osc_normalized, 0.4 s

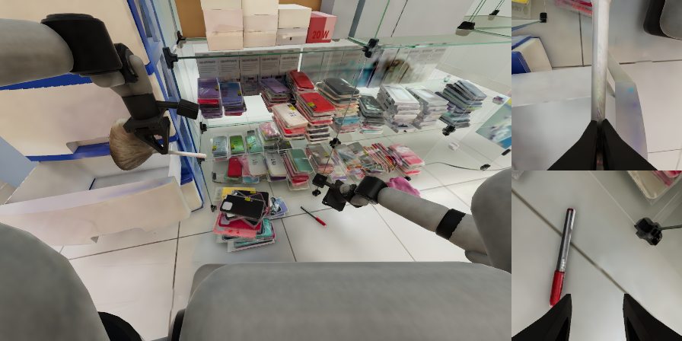R 489 -229 116, 40 17 -90, 79 -57 25, 36. L 411 286 443, -10 -6 -99, -98 -17 11, 4. Base. Camera 66 60 727, 69 0 -72, 0 -100 0

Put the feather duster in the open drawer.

[-0.056, 0.017, -0.108, 0.093, 0.155, -0.129, 0.20, -0.025, 0.286, -0.018, -0.014, -0.022, 0.014, 1.00, 0.000, 0.000, 0.000]
